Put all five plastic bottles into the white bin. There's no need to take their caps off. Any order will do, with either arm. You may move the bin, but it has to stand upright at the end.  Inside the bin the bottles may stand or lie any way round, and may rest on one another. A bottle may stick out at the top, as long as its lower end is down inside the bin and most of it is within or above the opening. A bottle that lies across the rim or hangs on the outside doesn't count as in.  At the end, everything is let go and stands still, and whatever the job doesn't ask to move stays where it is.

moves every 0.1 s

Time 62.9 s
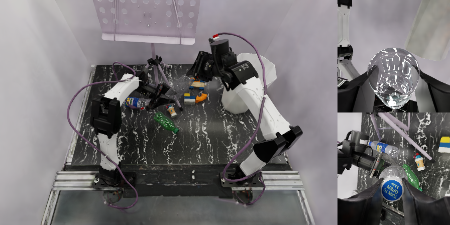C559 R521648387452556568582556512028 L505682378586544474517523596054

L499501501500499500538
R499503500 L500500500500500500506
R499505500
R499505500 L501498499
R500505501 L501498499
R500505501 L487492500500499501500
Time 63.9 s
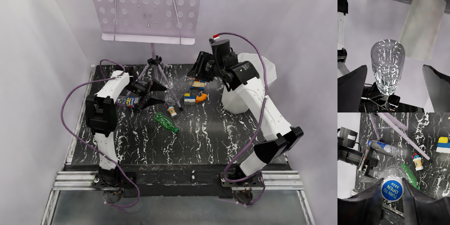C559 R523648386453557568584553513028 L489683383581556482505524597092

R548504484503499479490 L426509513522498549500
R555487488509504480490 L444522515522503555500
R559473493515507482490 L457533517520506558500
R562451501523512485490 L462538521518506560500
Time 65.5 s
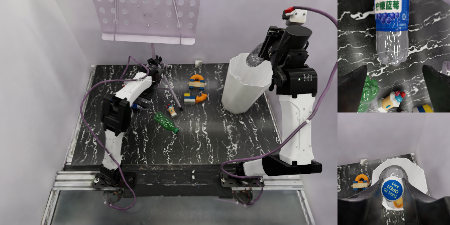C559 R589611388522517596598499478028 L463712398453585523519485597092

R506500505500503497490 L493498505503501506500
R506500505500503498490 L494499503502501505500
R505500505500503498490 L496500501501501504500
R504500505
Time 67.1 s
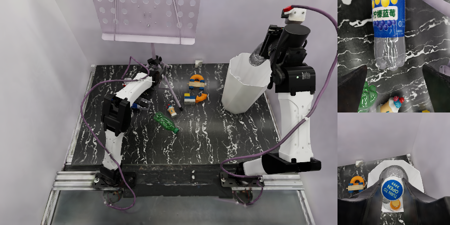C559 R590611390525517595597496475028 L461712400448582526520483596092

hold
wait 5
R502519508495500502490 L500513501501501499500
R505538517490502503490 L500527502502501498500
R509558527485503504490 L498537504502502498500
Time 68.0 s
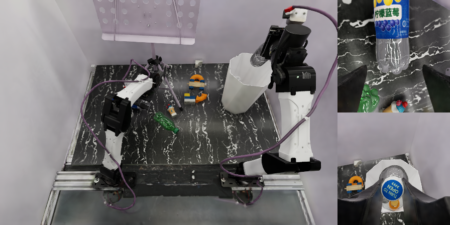C559 R592613391527519594596496473028 L460717398448582524521485597092

R510576535481504505490 L498536508504501497500
R511585539480504506490 L498527514505501497500
R512586537481504507490 L497524514505500497500
R513582532483504507490 L495521510502499498500
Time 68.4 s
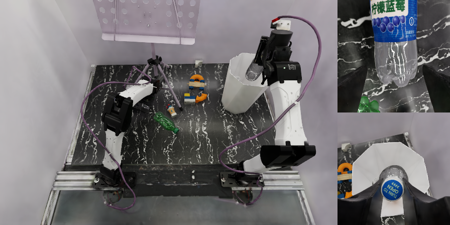C559 R597637400530539587595494470028 L461726399449582526523484596092

R513578529484504506490 L492520505
R514578528485504506490 L493513503
R514580527484504506490 L494507502
R513578524485504505490 L496503504
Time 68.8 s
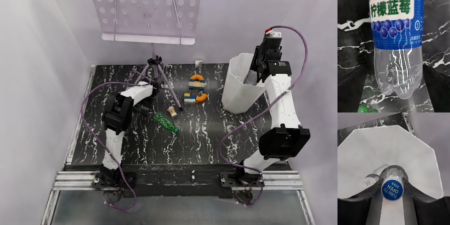C559 R602659408532554578594493466028 L460730399449582526523484596092

R513575521485504505490 L496501504
R510566516487504504490 L495501503
R508558513489503504490 L495502502
R507549509491503503490 L496501502
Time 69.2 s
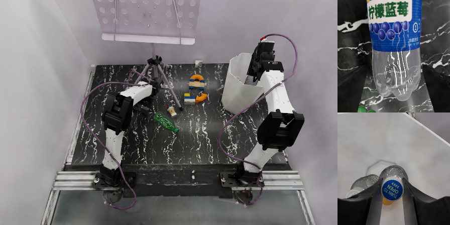C559 R606676413532564570593492464028 L459730400450582526522483596092

R505543507491502503490 L497501501
R503531504494502502490
R501523501495501502490
R499515499497501502490
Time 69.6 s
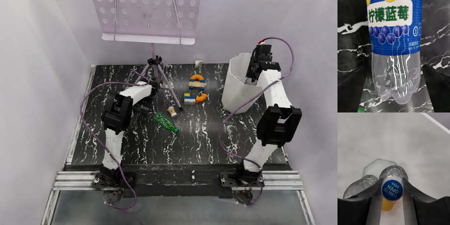C559 R607682414533568566593491463028 L459731400450583526522483596092

R499511498498501502490
R499511498498501502490
R499511498497501501490
R499511498497501501490
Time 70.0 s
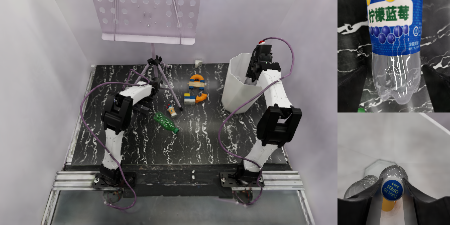C559 R607682415532567566593492463028 L459731400450583526522483596092

R499511498497501501490
R499510497
R499507498
R500503499
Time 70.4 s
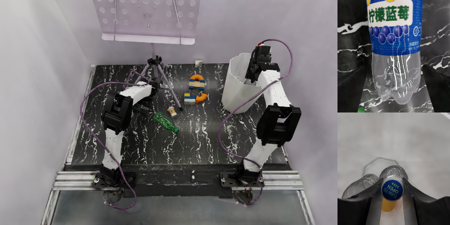C559 R607685414532569565592492462028 L459731400450583526522483596092

hold
hold
hold
R500499499500500499539 L500499499499500501460
R500499499500500499539 L500499499499500501460
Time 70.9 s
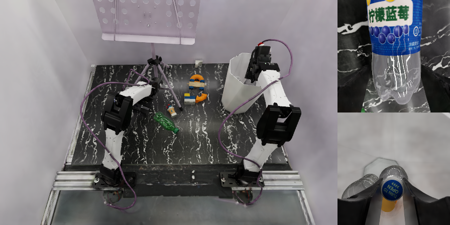C559 R607685414532569565592492462046 L459731400450583526522483596070

R500499499500500499536 L500499499500500501460
L500499500500500501460
L500499500500500501460
L499499500500500501460
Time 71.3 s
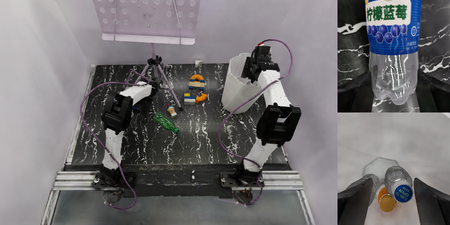C559 R607685414532569565592492462065 L459731400450583526522483596057

L499499501500500501460
R497489493497499500500 L501485500503504501490
R492478488495499500500 L504471499505509501490
R471459487497492510500 L512452493510520503490
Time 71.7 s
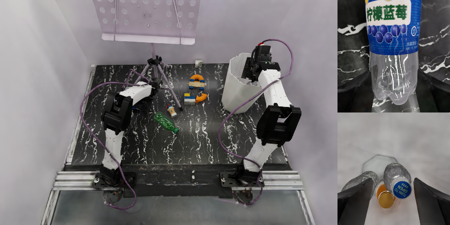C559 R606683412532571563592491463065 L458730399450583526525485596057

R450442490500486519500 L521434488516530505490
R437428486507480533500 L537421474521540505490
R431423479510476543500 L548417465524546505490
R437422467511476549500 L556426456524552505490
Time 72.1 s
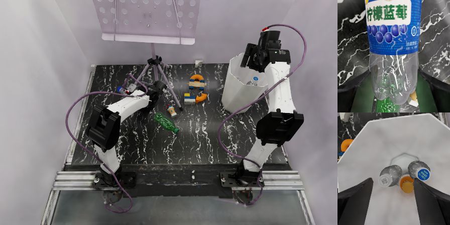C559 R595664413511569572596512475065 L466713388460577549554477581057

R443413456513476552500 L560435452524555506490
R450409453514478548500 L564443460524559505490
R452407453515478543500 L567446467524560504490
R448432463510478533500 L572447480525562503490
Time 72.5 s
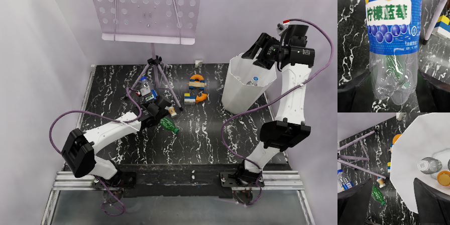C559 R584641403469553579583556494065 L485696369499563577592470526057

R446460472504479525500 L578447487526564502490
R458482480500483517500 L582449501527566501490
R471490486500488511500 L583449510529567500490
R481491488500492507500 L579451524531566498490
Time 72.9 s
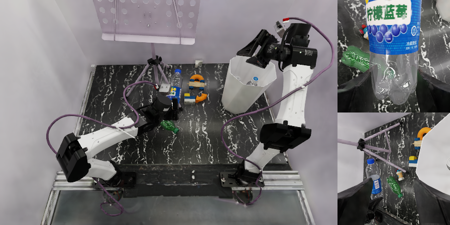C559 R576636400454547575574568503065 L504688367542553574591475466057

R487490490501494505500 L576453536533564497490
R488488490503495504500 L572450545536562494490
R488488490503495503500 L570446545539562490490
R490489491503495503500 L565446542540560487490
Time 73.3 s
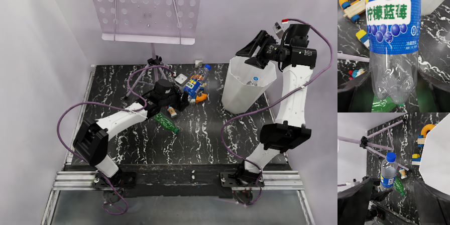C559 R574636399451546574572570504065 L519687382574543552562487423057

R493489493503496502500 L559449540540557486490
R496493497 L549456540535545486490
R499497500 L540461541531535487490
R501499501 L527465525524524488490
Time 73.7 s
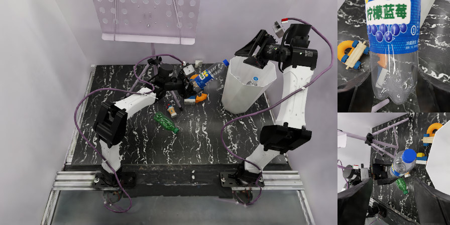C559 R572634397448544573570571508065 L530684396590530530532500405057

R502499502 L518466510518517490490
R502499502 L511467498514511491490
R502499502 L509466496512509491490
R502499501 L508467498512507492490
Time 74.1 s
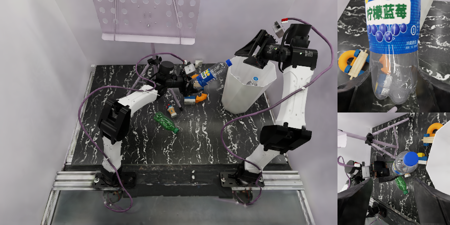C559 R572634397447544573570571508065 L533684399594526524523505403057

R502499501 L508468499511506492490
R502499502 L507470500510505493490
R501500502 L505474501508503494490
R501500501 L503482500506502496490
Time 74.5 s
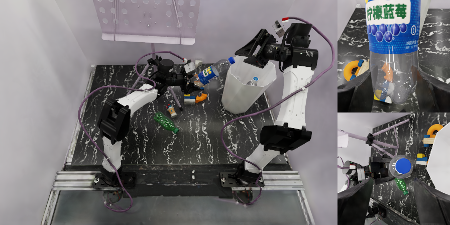C559 R572633397447543573570571509065 L535678399596519520519511402057

R501502502 L501490500503501497490
R501503502 L499495500
R501503502 L499498500
R501503501
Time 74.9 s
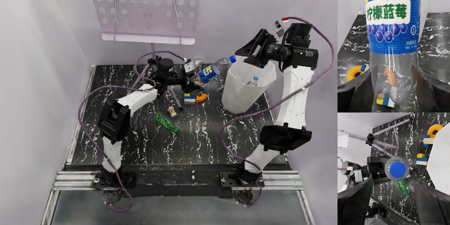C559 R572633397447543574570571509065 L535676399597516519517513402057

R501503502 L498501500
R501503501 L498501500
R501503501 L498501500
R501503501 L498501500
R501503501 L498502500
R501503501 L498501500
R501503501 L498501500
R500503501 L498501500
R500503501 L499502500
R500502501 L499502499
L499503499
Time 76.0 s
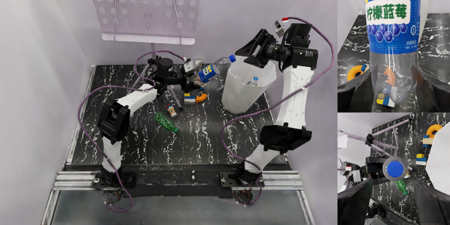C559 R572633398448543574570570508065 L535675399597516520518513402057

L499503499
L500504499
L500505500
L500505500
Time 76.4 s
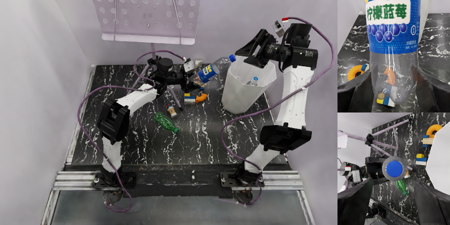C559 R572633398448543574570570508065 L535675399597516520518513403057

L500504500
L500503500
L500502500
hold
